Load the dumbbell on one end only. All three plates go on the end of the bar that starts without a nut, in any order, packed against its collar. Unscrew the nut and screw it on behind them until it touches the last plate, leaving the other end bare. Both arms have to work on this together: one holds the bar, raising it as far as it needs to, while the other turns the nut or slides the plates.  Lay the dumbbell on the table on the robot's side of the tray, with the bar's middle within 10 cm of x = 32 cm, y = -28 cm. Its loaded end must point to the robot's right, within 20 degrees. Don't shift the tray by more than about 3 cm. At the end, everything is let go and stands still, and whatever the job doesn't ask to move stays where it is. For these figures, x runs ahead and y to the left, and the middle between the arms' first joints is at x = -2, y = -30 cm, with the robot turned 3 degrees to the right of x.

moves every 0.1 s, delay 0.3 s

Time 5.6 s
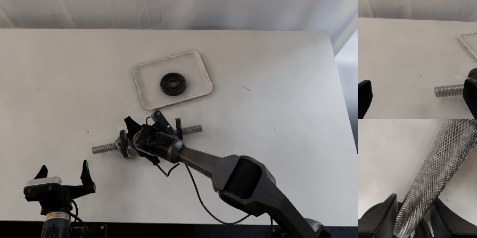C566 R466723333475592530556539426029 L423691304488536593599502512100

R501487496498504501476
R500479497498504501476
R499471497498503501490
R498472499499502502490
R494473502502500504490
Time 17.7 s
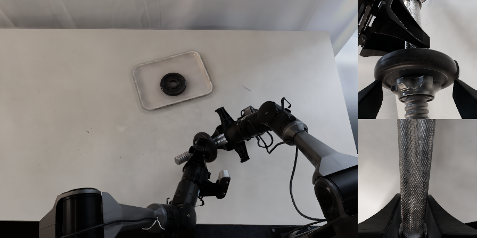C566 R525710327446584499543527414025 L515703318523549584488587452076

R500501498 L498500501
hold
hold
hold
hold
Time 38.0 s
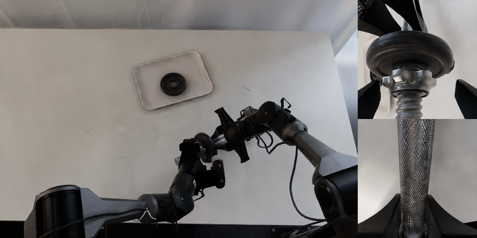C566 R525710326446584499544527415025 L511705317520561577505578437081

L504493503506505504500
L504494502504505503500
L504494502504505503500
L504495502504505503500
L503495502503504503500
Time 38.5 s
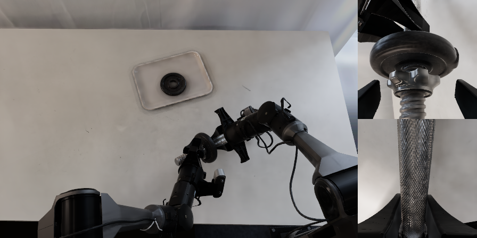C566 R525710326446584499544527415025 L511704318520550584493587451081

L501497501502502502500
L499498501
L499498501
hold
hold
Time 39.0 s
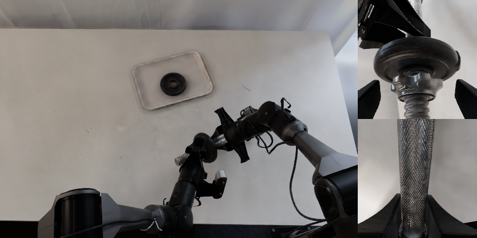C566 R525710326446584499544527415025 L512703318522548585489588454081

hold
L500499501500500499460
L500500501500500499460
L500501500491496493462
L500501499481492486476
L501502498469488478476
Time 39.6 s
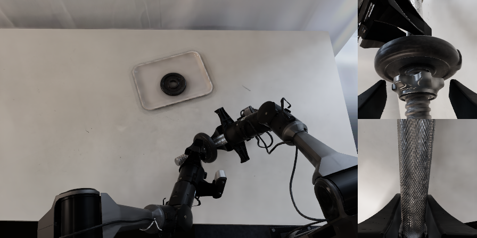C566 R525710326446584499544527415025 L512703318522548585488588454055

L502502497462484474476
L503502496458483472490
L503502495457483471490
L504502495457483470490
L503502495460483472490
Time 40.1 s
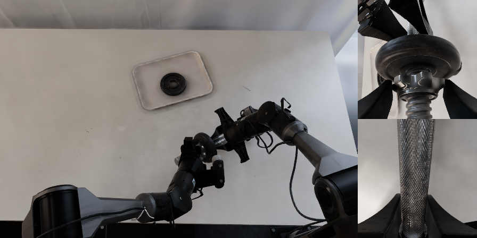C566 R525710326446584499544527414025 L512703318525571566518564425055

L504501496471488479490
L503501496473489481490
L503501498480491485490
L503500498474489481490
L504500497467486477490
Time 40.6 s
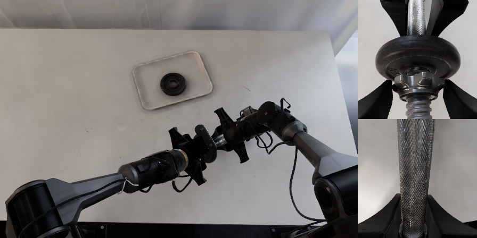C566 R525710326446584498544527415025 L512704317539586533550510414055

L505500497461484473490
L506499497457482470490
R501500502 L506498498457482469490
R501500502 L506498499457482470490
R501500502 L505498499458482470490
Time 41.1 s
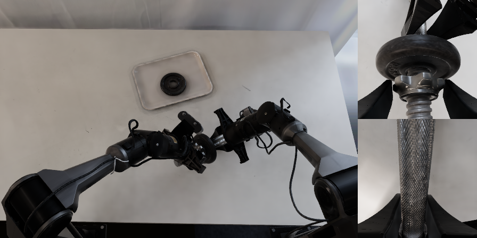C566 R525710326446584498545527415025 L512704316561579506561458433055

R501500502 L505498500463484474490
R501500502 L504498501468485478490
R500500502 L503499502480490486490
L503499502490494493490
L503500502495497497490
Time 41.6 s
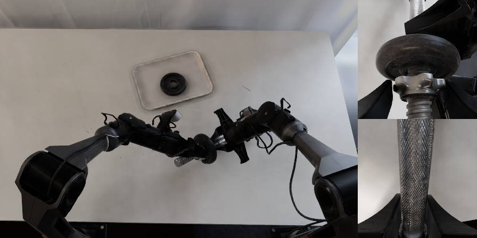C566 R525710326446584498545527415025 L513703315586549487547414483055

L503500502497498498490
L503500502497498499490
L503500502498498499490
L502500502
L502500501
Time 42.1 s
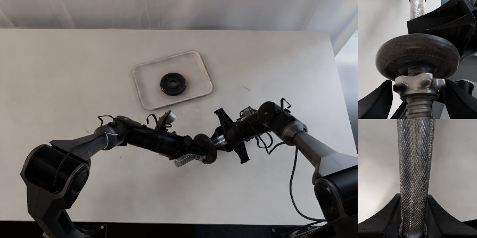C566 R525710326446584498545527415025 L513703315589544487543410491055

L502500501
hold
hold
hold
L500501501509504506528
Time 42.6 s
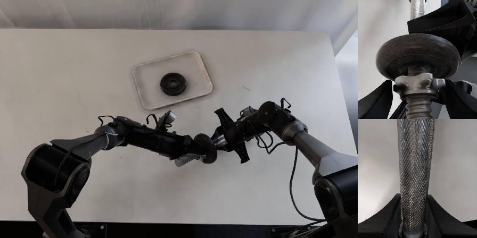C566 R525710326446584498545527415025 L513703315589543487543410492055

L500501501519508513528
L499502501531513521521
L495502502541517527500
L493502504546519529500
L492502507547519530500
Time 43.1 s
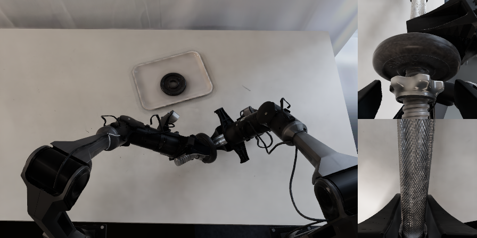C566 R525710326446584499544527414025 L514703315584553489550416481081

L492501510548519530500
L492499512548519530500
L493496514546519528500
L496493516536514519500
L497491516533513516500
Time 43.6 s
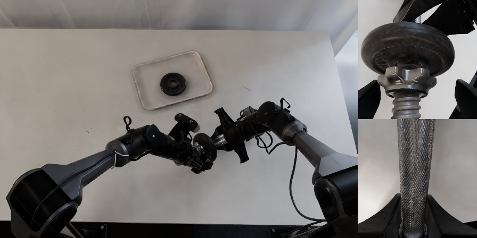C566 R525710326446584499544527414025 L513706312555583507561465429081

L499490513526511511500
L499491510529513514500
L500491509525511511500
L501491509531514516500
L499491509537517522500
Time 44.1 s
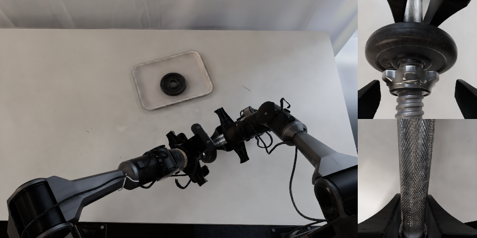C566 R525710326446584499544527414025 L511706315536587533551511415081

L499492509543520527500
L499493510545521529500
L500493510546521530500
L501492509540518526500
L502491507535516522500
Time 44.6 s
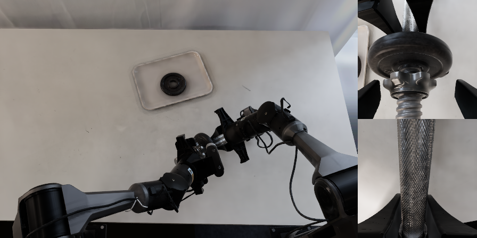C566 R525710326446584498544527414025 L511705316524573564522560423081

L502491505522511513500
L503492504513507507500
L503493504506504503500
L503495503504504503500
L503496503504504503500
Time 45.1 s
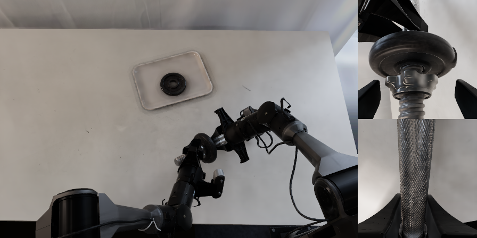C566 R525710326446584498544527414025 L511704317521550584492587451081

L503496503504504503500
L501496502503503502500
L500498502
L499499502
L499499502
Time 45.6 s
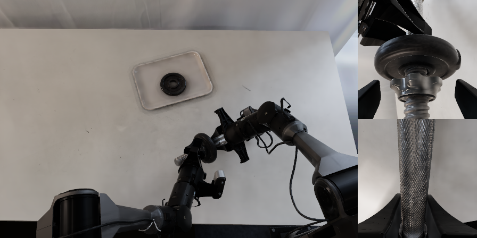C566 R525710326446584498544527414025 L512703318522548585490588453081

hold
hold
hold
hold
L500500500500500500460
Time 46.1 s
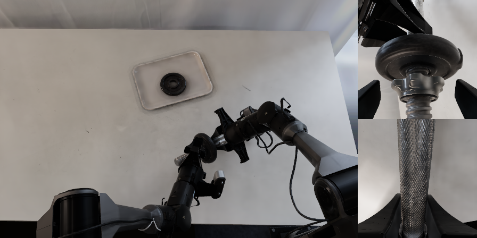C566 R525710326446584498544527414025 L512703318523547585489588454081

L499500500500500500460
L499501499491496493463
L500501499481492487477
L501502497469487478477
L502502497461484473477
L502502496458483471490
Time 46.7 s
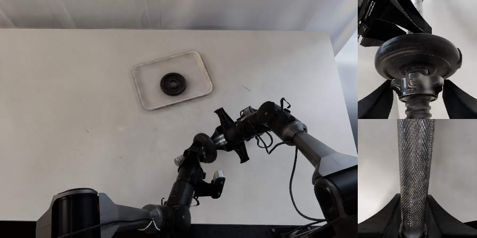C566 R525710326446584498544527415025 L512703318523550584491587451054

L503502495457483470490
L503501495457482470490
L503502495460483472490
L504500496471488479490
L503500496473489481490
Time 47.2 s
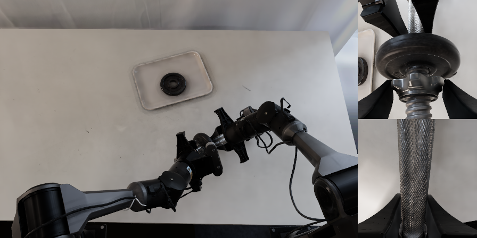C566 R525710326446584498544527414025 L511704317531580551535540416054

L503500497480491485490
L502500497473489481490
L503499496466486476490
L504498496460484472490
L505498496456482469490
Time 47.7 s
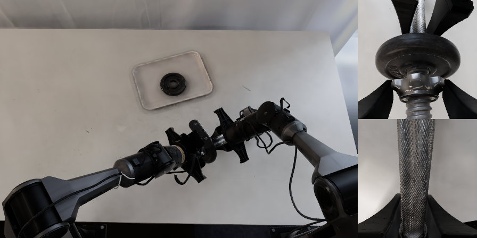C566 R525710326446584498545527415025 L511704317545585526555497417054

R502500501 L506498497456482469490
R502500501 L505497498457482469490
R502500501 L505497499458482470490
L505497499463484474490
L504497500469486478490
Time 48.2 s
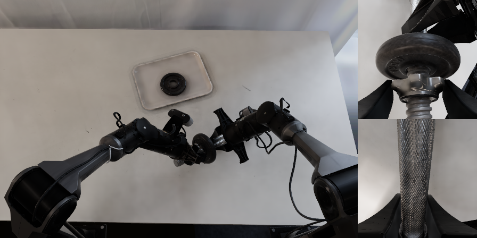C566 R524710326446584498545527415025 L512704315573568495559434452054

L503498501481491486490
L502499501490495493490
L502500502496497497490
L502500502498498498490
L502500501498498499490
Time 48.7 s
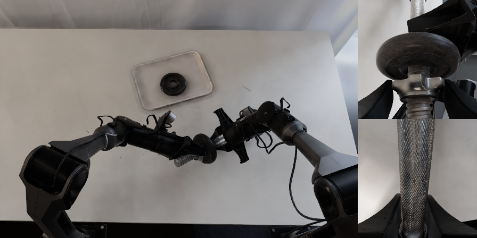C566 R525710326446584497545527415025 L512703315589544487543410491054

L502500501
hold
hold
hold
hold
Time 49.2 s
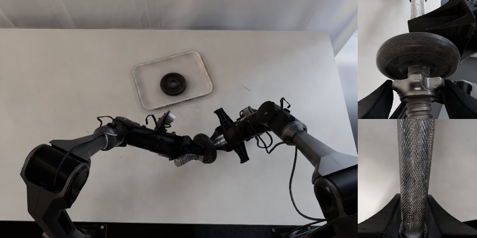C566 R525710326446584498545527415025 L512703315589543488543410493053

L500500501509504506529
L500501501519508513529
L499501502532513521523
L497500504541516526500
L496499506545517528500
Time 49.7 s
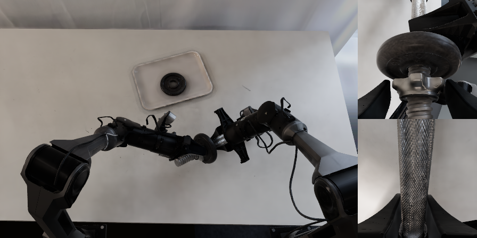C566 R525710326446584498544527414025 L513704315587547488546412489078

L496499509546517529500
L496498511546517529500
L496495513547517528500
L496493514545516526500
L499490516534512517500
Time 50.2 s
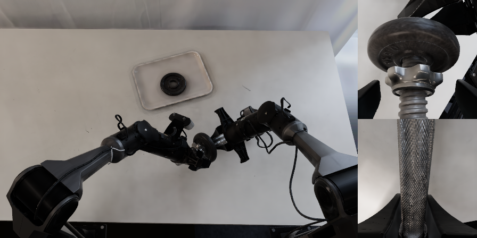C566 R525710326446584498544527414025 L512706313561579502561454435081

L500490514531511515500
L502489511525509510500
L503489509528511512500
L505488509524510509500
L506488508530513513500
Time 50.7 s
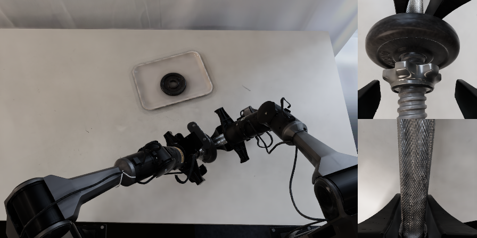C566 R525710326446584498544527414025 L510707314538588526553502415081

L504489507536515519500
L503491507541517524500
L503491508544519526500
L502491508544519527500
L503490506539517523500
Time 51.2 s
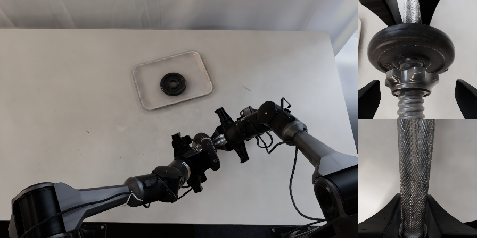C566 R525710326446584498544527414025 L510705316526578558529551419081

L505490505533515519500
L505491504521510510500
L505492502511506504500
L505494501505503500500
L505495501503502500500
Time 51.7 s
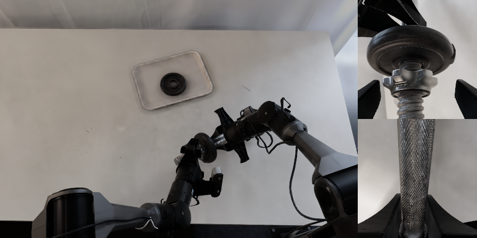C566 R525710326446584498544527414025 L510704317520552583493585448081

L504496501
L505495501
L504496501
L503497500
L502498500
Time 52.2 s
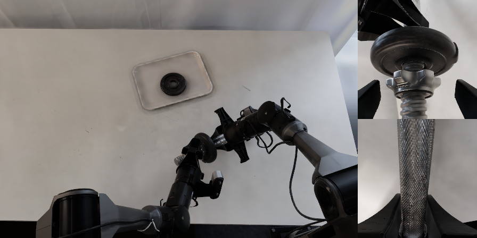C566 R525710326446584498544527414025 L510703318521548585489588453081

hold
hold
hold
L501499500500500499460
L501499500500500499460
L501500500490496493462
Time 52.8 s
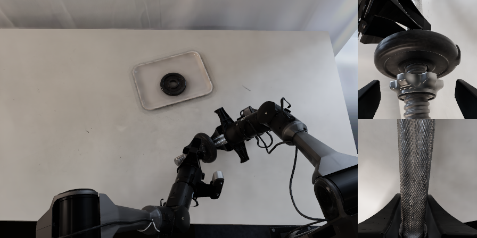C566 R525710326446584498544527414025 L511703318522547585489588454081

L500502499480492487476
L501502498469488479476
L502502497462486474476
L502502496458484471490
L503501496457484470490
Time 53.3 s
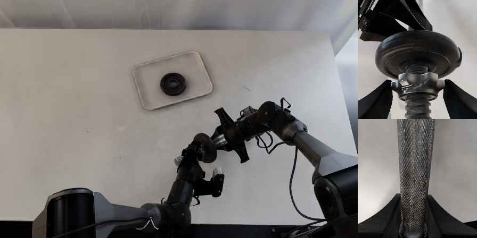C566 R525710326446584498544527414025 L511703318522557579502581441055

L503501496457484470490
L503501495461485472490
L503500496472489478490
L502500496474489480490
L501500498480491485490
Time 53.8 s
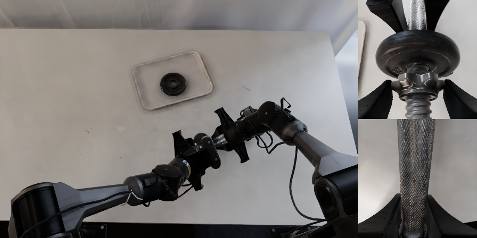C566 R525710326446584498544527414025 L511704317533584544543528414055

L501500497475490482490
L501500499480492485490
L502499498474490481490
L502499498467487477490
L503498498462484472490
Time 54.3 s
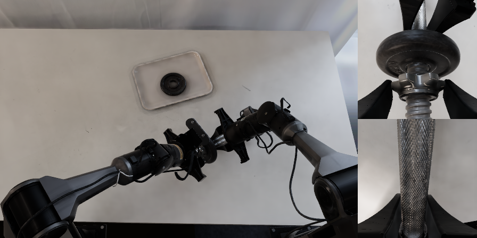C566 R525710326446584498545527415025 L511704316548585521557488419055

L504497498459483470490
L504497499459482470490
L503497500459482470490
L502497501465483474490
L502497501469485478490
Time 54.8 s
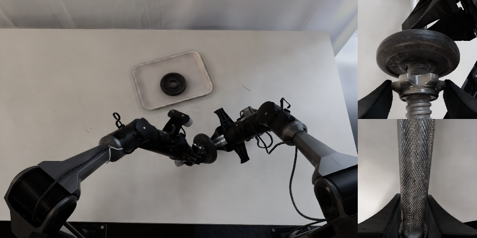C566 R525710326446584498545527415025 L512704315573568494558434453055

L501498502481490487490
L501499502490494493490
L501499502496497497490
L501500502498498498490
L500500502499498498490
